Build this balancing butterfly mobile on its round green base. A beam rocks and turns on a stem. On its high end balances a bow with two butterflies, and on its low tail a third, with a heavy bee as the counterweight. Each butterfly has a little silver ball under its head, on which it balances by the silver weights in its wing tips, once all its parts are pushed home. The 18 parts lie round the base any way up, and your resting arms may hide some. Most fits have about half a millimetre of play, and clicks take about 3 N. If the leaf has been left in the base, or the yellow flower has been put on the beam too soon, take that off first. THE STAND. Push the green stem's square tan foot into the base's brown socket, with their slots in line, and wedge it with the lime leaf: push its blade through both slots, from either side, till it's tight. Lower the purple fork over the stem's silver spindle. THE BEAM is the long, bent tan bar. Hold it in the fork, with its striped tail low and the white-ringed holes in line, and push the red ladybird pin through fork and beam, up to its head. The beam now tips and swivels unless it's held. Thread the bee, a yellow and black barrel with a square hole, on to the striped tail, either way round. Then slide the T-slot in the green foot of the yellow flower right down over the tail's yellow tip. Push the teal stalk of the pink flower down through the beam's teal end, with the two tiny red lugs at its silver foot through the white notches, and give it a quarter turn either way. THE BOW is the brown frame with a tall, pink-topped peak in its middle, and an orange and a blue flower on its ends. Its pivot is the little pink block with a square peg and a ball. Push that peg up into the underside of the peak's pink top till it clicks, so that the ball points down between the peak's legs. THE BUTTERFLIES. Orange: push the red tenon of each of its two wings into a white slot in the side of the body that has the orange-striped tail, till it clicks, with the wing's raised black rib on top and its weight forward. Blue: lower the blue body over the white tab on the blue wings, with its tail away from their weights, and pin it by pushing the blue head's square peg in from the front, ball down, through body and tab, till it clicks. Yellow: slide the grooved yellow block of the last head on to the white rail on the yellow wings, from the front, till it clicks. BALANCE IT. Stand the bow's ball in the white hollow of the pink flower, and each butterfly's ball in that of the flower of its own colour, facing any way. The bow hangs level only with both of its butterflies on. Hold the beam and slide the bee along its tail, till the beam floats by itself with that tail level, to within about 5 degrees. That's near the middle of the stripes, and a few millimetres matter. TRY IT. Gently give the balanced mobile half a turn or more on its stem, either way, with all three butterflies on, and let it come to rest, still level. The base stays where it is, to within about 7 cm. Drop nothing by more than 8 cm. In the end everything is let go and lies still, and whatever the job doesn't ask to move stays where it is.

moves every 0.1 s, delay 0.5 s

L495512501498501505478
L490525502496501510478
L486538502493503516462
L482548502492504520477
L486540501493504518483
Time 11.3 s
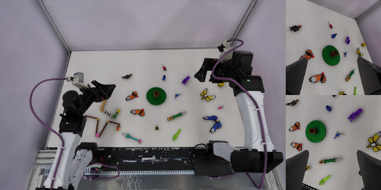C561 R566667370466558574593531519087 L453672360544514589573437474087

L487540499494505519488
L487539499494506520490
L487533500496505517492
L485537501495505518500
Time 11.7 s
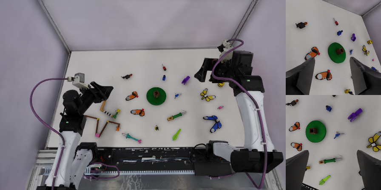C561 R566667370466558574593531519087 L449682362541526587580444479044

L483541501494505519500
L485535500495505517500
L483536501495504518500
L481538502495504520500
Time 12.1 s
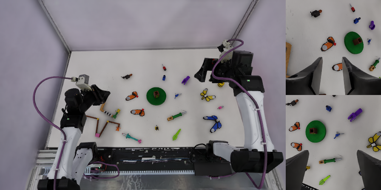C561 R566667370466558574593531519087 L446691362539537584587455479033

L482533502496503518500
L480537503495503519500
L480536503496503520500
L482529504497502518500
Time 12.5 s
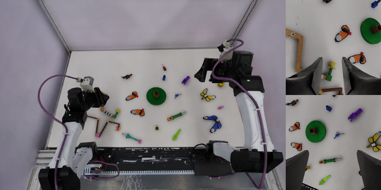C561 R566667370466558574593531519087 L442703362537550578592467478033

L482528505498502517500
L484522507500503516500
L485519508500503514500
L487518506500503513500
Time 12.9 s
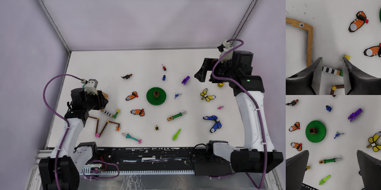C561 R566667370466558574593531519087 L438715361531562572595479477033

L490511506501502510500
L494508507502502508500
L497506509503502506500
L498506510502502505500
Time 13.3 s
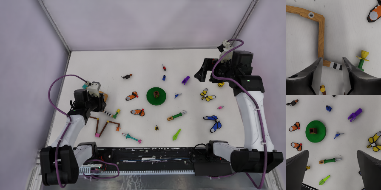C561 R566667370466558574593531519087 L434724362524569568597490477033

L498507510502502504500
L499506510502501504500
L499504510503501503500
L500501508503501503500
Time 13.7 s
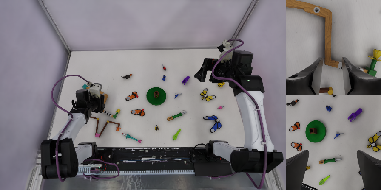C561 R566667370466558574593531519087 L432727362520571567597495476033

L499500506503501502500
L499499505503501502500
L499499504502501502500
L499499503
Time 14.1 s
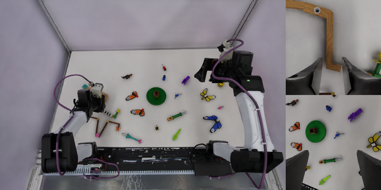C561 R566667370466558574593531519087 L432730364519572567597497475033

L499499503
L500499503
L500499502
hold
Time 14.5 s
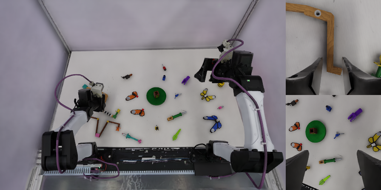C561 R566667370466558574593531519087 L432730365519571568597498476033

hold
hold
hold
L501505506
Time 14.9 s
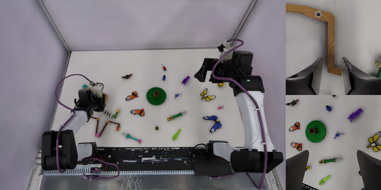C561 R566667370466558574593531519087 L432730365518571568597499475033

L502508511501500500500
L503511515
L502507515
L502503515503500500500
L502500514504499500500
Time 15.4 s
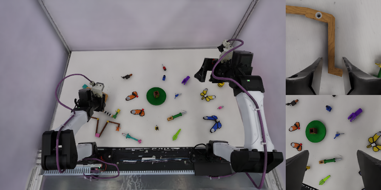C561 R566667370466558574593531519087 L432730366518571568597500475033

L502500514504499500500
L502500514503499500500
L502501513
L502501512
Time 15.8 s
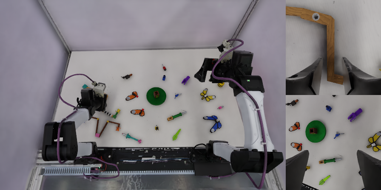C561 R566667370466558574593531519087 L433735368518572567597500474033

L502497511503499499500
L501496509
L501496507
L500496506
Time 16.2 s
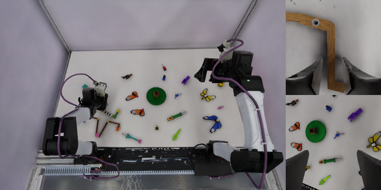C561 R566667370466558574593531519087 L433737370518572567596501473033

L500496505
L500496505
L500497505
L500497505
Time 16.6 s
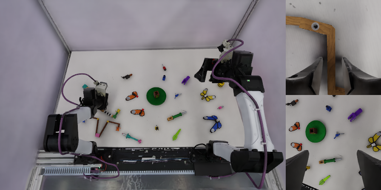C561 R566667370466558574593531519087 L433737371518571568596502473033

L500497504
L500496503
L500497502
L500498501
hold
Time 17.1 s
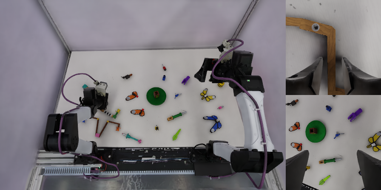C561 R566667370466558574593531519087 L433737372518571569596502473033

hold
L500499500500500500467
L500499500500500500467
L500499500500500500478
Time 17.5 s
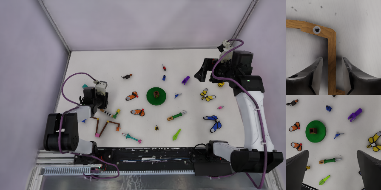C561 R566667370466558574593531519087 L434737373518570569597501474033

L500499500500500500489
L500499500500500500489
L500499500500500500489
hold
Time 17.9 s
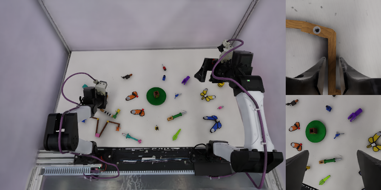C561 R566667370466558574593531519087 L434737373518570569597501474012

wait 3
R488502496504494497478 L500490500
R477504493509489493478 L500480500
R466505490513484490461 L507467499499503499490
R464498490519482488476 L514460499497507497490
R477489497519487491483 L514471496495507497490
R479488499520487491489 L522478491491511495490
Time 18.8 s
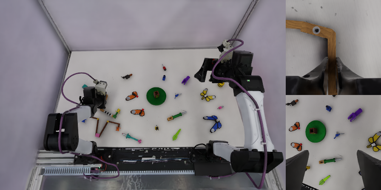C561 R565667370466559573593531519082 L434736373518570569597501474012

R477490500519487491490 L529484485488514494490
R478493500516488492492 L528488486488514495490
R474493497518486491500 L532482489489516494490
R474491498520486491500 L534482488488518493490
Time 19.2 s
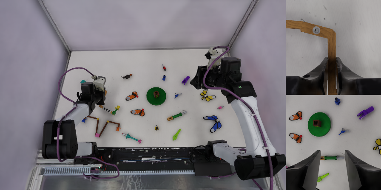C561 R554672364457556571590520538042 L435722376520568570596500472012

R467493495522483489500 L538481487487521492490
R463492494523481489500 L541482487486522491490
R464491496524482489500 L542487485485523491490
R465491497524482490500 L542489484484523491490
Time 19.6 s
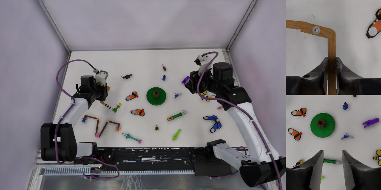C561 R547673363452553570586511550034 L441715375529571564593494464012

R465490496524482490500 L542491484484523491490
R465489496525482491500 L542492484484523491490
R464489496525482491500 L542494484485524491490
R463491496524482491500 L542495484485524490490
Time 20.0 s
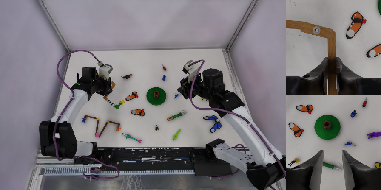C561 R536676358443549566574494567034 L451706376543573553586485451012

R462492496524482490500 L541498483485524490490
R461494496523482490500 L541499483485523489490
R460497496522482490500 L540501483485523489490
R461497496522482490500 L541502483485523489490
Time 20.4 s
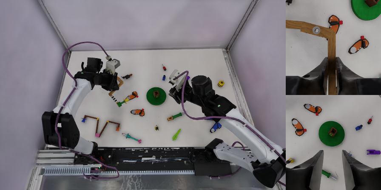C561 R524677354434544561556475579034 L462700376557574536574474438012

R460497495522481491500 L540504483485523489490
R460497494522481491500 L540505483485523489490
R459497493522480491500 L539507482484523488490
R459496493521481491500 L538509482484522488490
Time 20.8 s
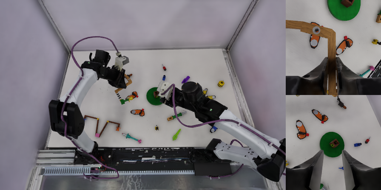C561 R513678350427542554536456583034 L473698376567572518559463429012

R470492496517486495500 L527508481486517490490
R471487497517487496500 L521508481488514491490
R473481499516488499500 L516505482489511492490
R471479498516488499500 L516503486491510492490
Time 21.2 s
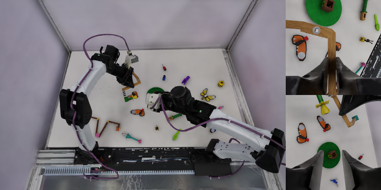C561 R500682346421543544510439578034 L486698376573568496540451423012

R474480499513490501500 L514505487491509493490
R477480502510493503500 L511505487492507494490
R479480505508496504500 L507504487492505495490
R480480506507497505500 L506502488493504495490
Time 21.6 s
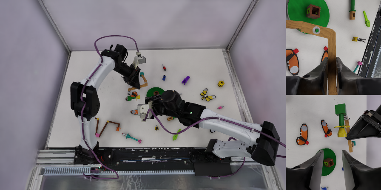C561 R494685343420546538494430572034 L491700375575564483530445422012

R480481505506497506500 L506501489493503495490
R481481505505498506500 L506501490494503495490
R481481505505498506500 L506501490494503495490
R481481505505498506500 L505501490494503496490
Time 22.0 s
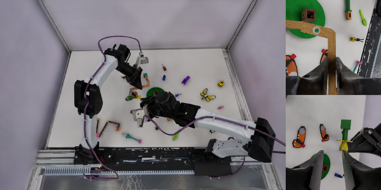C561 R490686343420547536486427567034 L493701374575563479526443422012

R484481504505498506500 L504501491494502496490
R488480504504499506500 L503500493496501498490
R489479504504499506500 L502497494497500498490
R489479504504499506500 L501497495
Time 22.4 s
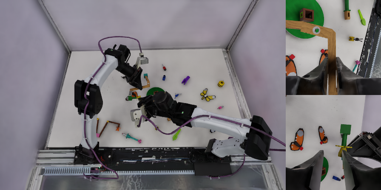C561 R487687344419547535486426566034 L494702374576561478524442422012

R489479504504499506500 L501497495
R489479504504499506500 L501498496
R490481504504499505500 L500498496
R492487502503499504500 L500499497
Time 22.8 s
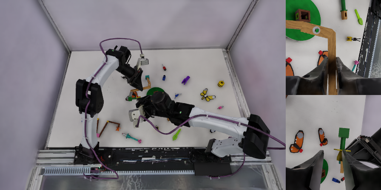C561 R486688344419547535485426566034 L494703373577559475521440423012

R493490502503499504500 L499499498
R495490501503499504500
R495490502503499504500 L500498500
R496491501502499503500
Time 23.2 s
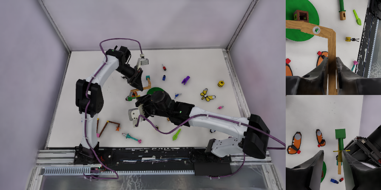C561 R485685345418545535487425565034 L495702372578557474520439423012

R496491501502499503500
R496492501502499503500
R496492501502500503500
R496492501501500503500
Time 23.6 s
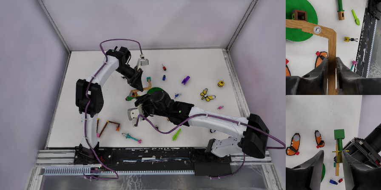C561 R485685345418545535487425564033 L495702372578557473520438424013

R497493501
R500495499501500501500
R503496498
R505498498500500500500
R506498497
R504494498500500501516
R502490498501500503516
R502490498501500503513
R502491498
R504497497 L498499503503501500490
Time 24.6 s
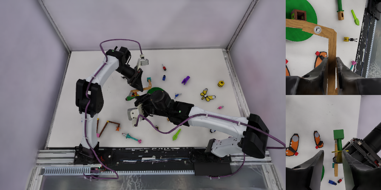C561 R484684345418544536487424564035 L495702372578557473520437425013

R506501496 L495499505504500500490
R507502496498500498500 L495500505504500500490
R507504495498500497500 L496500504503501500490
R507504495498500497500 L497501504503501500490
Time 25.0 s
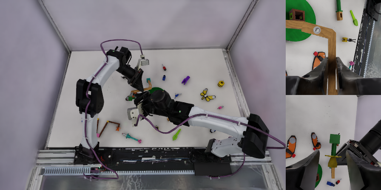C561 R483681346416540537490422562049 L496702370578557472521436426012

R507504495498500497500 L497503505
R506503496 L497502504
R505502497 L497502504
R502503499 L498502503
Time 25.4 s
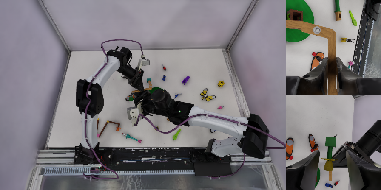C561 R483681346416539537490422561049 L496701370578557473520436426012

R501503500 L499502503
R500502500 L500502502
L500502502
L500503501
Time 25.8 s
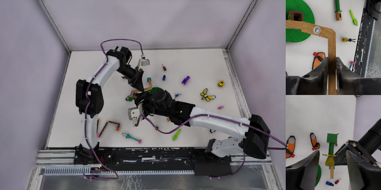C561 R485681345416541536489422562049 L495701371578557473519438424012

L500503501
L500503501
L500503500
L500503500
